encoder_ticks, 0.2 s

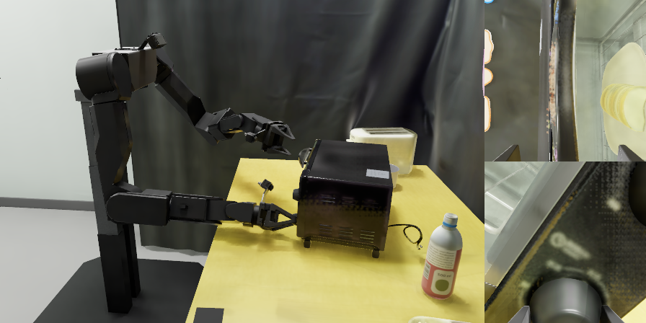R joints -10 13 10 -76 21 -17 5, 544 -293 64, 98 -18 1, -15 -80 59, 36. L joints 38 -14 -46 93 -45 -28 -6, 529 -61 205, 69 -71 -16, -19 3 -98, 50. Camera 504 -1269 589, -10 93 -34, 99 10 0
1930,2199,2166,1186,2286,1849,2102,36,2479,1884,1528,3108,1540,1729,1977,50

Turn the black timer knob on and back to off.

1930,2190,2155,1183,2229,1852,2081,31,2479,1884,1528,3108,1540,1729,1977,50
